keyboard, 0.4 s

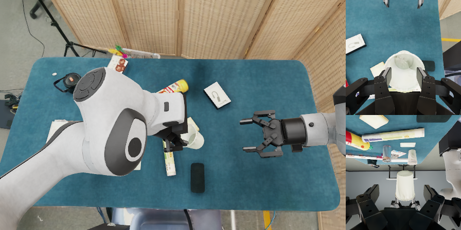R 219 599 173, -93 37 2, -2 -1 -100, 76. L 28 563 168, 50 87 0, 2 -1 -100, 44. Camera 865, 0 93 37, 100 0 0

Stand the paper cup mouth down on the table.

R> a33 f24 w8 j6 x1 L> d39 r4 w8 l4
